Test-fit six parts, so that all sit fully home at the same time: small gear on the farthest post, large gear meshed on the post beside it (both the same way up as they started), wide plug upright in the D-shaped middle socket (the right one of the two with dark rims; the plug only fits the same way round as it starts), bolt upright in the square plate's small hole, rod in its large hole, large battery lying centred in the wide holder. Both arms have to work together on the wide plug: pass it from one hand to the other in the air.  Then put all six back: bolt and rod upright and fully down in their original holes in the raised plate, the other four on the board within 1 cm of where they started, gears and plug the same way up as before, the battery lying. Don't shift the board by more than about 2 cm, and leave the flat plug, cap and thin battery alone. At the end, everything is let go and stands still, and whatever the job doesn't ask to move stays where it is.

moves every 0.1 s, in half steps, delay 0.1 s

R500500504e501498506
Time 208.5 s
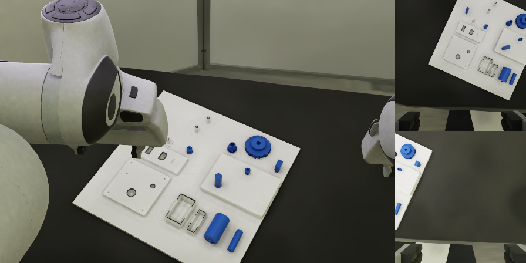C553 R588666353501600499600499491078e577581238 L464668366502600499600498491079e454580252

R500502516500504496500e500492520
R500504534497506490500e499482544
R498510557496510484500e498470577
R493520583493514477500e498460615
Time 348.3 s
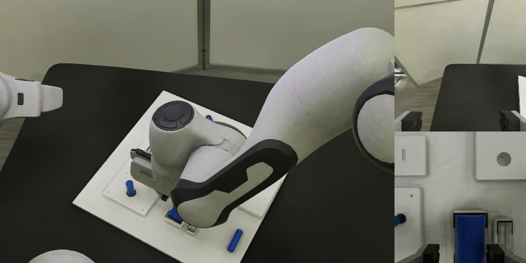C553 R490729378498600500587501450043e566603333 L411690420508571570599499490076e402597302

R459468551
R446488556498500496496
R438504559496498498495
R436514557
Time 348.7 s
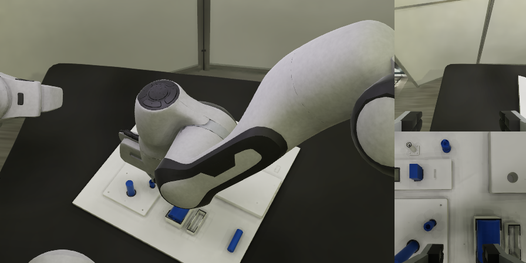C553 R484723385500600502587501450031e565603333 L411690420508571570599499490076e402597302

R453518545496500500507
R469534533
R482542524
R490544517
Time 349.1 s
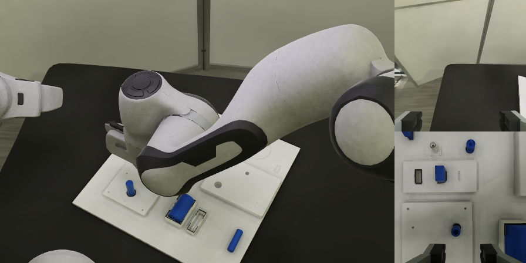C553 R477725390499600501586501450033e561609337 L411690420508571570599499490076e402597302

R494538515
R495532513
R495526513
R497522512
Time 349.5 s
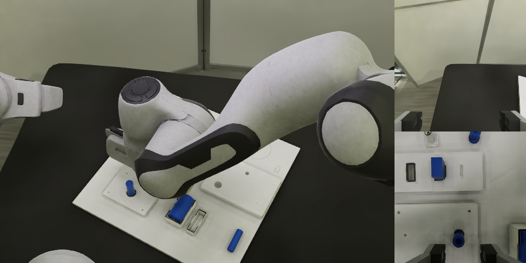C553 R477731391499600499586500449033e559613339 L411690420508571570599499490076e402597302

R497520512
R499520512
R499520512
R497516512
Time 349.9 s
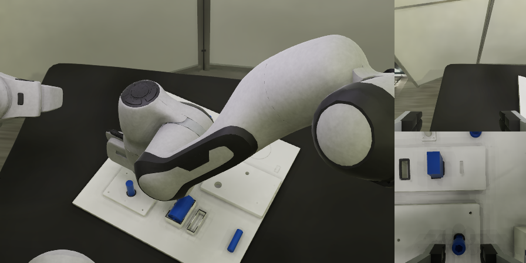C553 R477733391500600498586499449033e559615340 L411690420508571570599499490076e402597302

R497510512
R495506511
R497502510
R497502510
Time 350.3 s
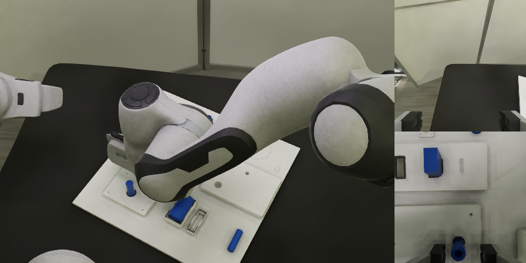C553 R477735391500600498586499449033e558616340 L411690420508571570599499490076e402597302

R497502512
R497502510
R499502506
hold
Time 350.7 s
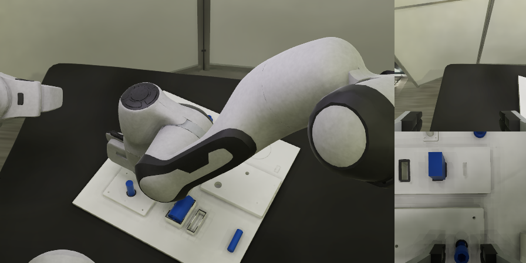C553 R477735392500600500587500450033e558616340 L411690420508571570599499490076e402597302

hold
hold
hold
hold
R500500500500500500466
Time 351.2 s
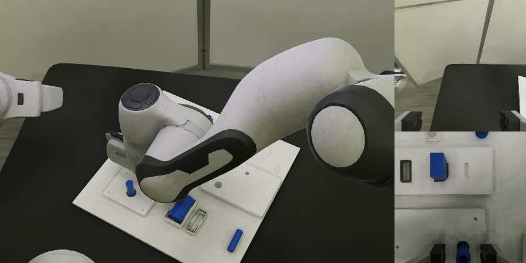C553 R476735392500600500587500450033e558616340 L411690420508571570599499490076e402597302

R500500500500500500466
R500500500500500500481
R500500500500500500488
R500500500500500500488
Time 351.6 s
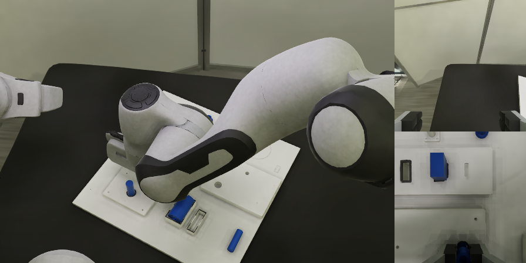C553 R476735392500600500587500450011e558616340 L411690420508571570599499490076e402597302

R500500500500500500488
R500488500
R500476500
R500464500
R500452500
R500440500
R500430500
R506418499
R512410499
R546422497
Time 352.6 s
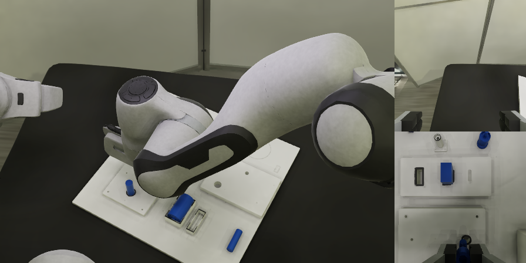C553 R475729394499600502587502450011e559614339 L411690420508571570599499490076e402597302

R580440493493500495490
R597460487491500495490
R611474486491500495490
R613480484492500497490
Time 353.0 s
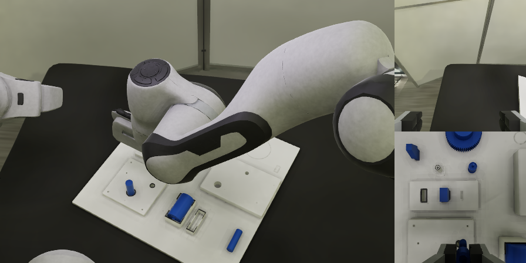C553 R482722397499600503587503450011e564608337 L411690420508571570599499490076e402597302

R613484482494500499490
R582484479
R582484479
R584484481
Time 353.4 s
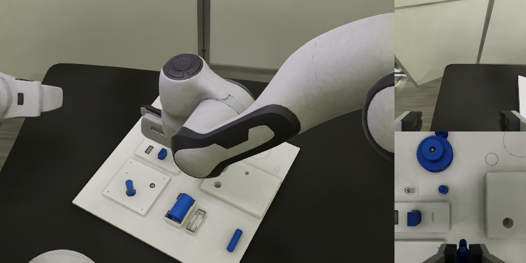C553 R497722399500600502587501450011e571604335 L411690420508571570599499490076e402597302

R597482483
R578484481
R583484483
R585484483
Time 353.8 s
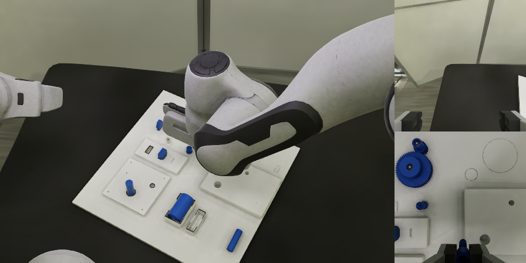C553 R508722400500600502587501450011e577601333 L411690420508571570599499490076e402597302

R595486484
R576486482
R572496482
R562506479
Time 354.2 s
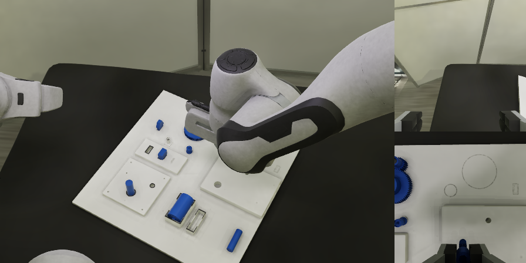C553 R520722402500600502587501450011e581599332 L411690420508571570599499490076e402597302

R556512480
R554514482
R544510483
R530514483
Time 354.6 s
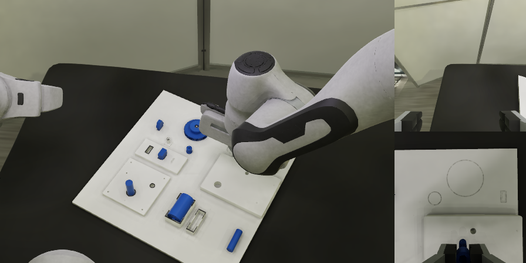C553 R527724401500600501587501450011e584599331 L411690420508571570599499490076e402597302

R518516484
R510518483
R508520485
R507524487
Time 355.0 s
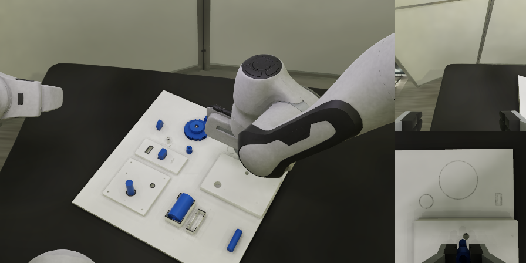C553 R529726401499600501587501450011e585599332 L411690420508571570599499490076e402597302

R505524487
R505524487
R503518490
R503512492
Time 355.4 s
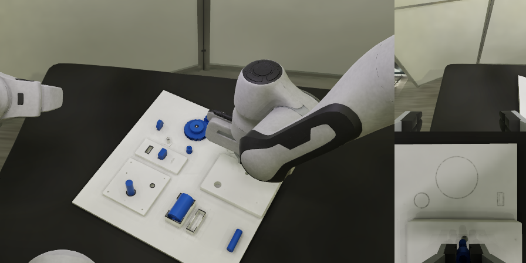C553 R529729400499600500587501451011e585600333 L411690420508571570599499490076e402597302

R503506492
R503502494
R503502494
R503502494
R501502494
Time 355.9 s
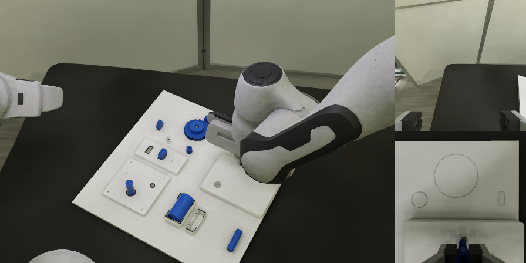C553 R530730400499600500587501451011e585601333 L411690420508571570599499490076e402597302

R501502494
R502500496
hold
hold
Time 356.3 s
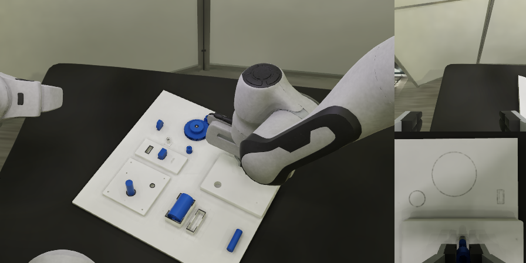C553 R530730400500600500587500450011e585601333 L411690420508571570599499490076e402597302

hold
R500500500
R500504500502500498490
R500506500
R498506500
R498506500
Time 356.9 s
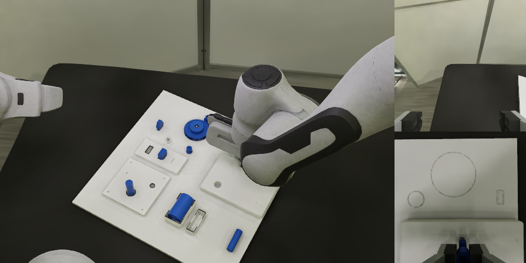C553 R530730400500600501587500450011e585601333 L411690420508571570599499490076e402597302

R498504500
R498504500
R498504500
R498504500
R498504500
R498504502
R498506502
R500506502
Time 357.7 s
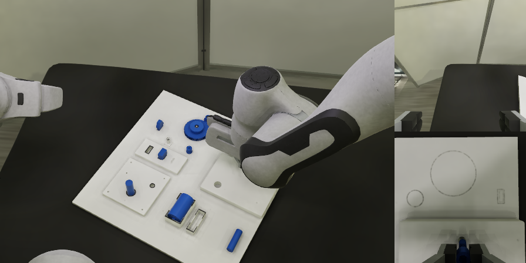C553 R530731399501600501587500450011e584601333 L411690420508571570599499490076e402597302

R500504502
R498504502
hold
R498502502
R498504502
R498506502
R498510502
R498510502
R498510502
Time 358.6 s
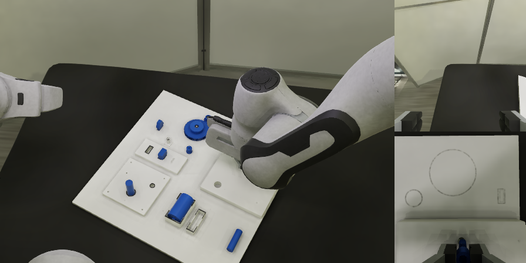C553 R530732399501600501587500450011e584601334 L411690420508571570599499490076e402597302

R498510502
R498510502
R498510502
R498510502
R498510502
R498510502
R498510502
R498510502
R498510502
R498510502
R498510502
R498502502
R498494504
R498490504
R498486502
R498486502
R498488502
R498488500
R498488500
R500488500
R502490498
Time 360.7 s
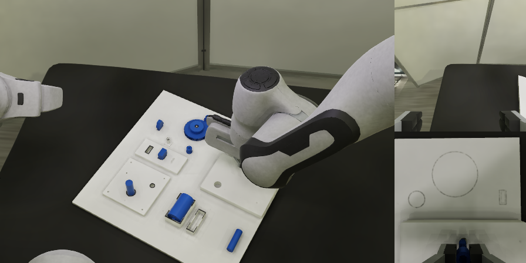C553 R529731400500600502587500450011e584601334 L411690420508571570599499490076e402597302

R504492498
R506494497
R508496495
R506498495
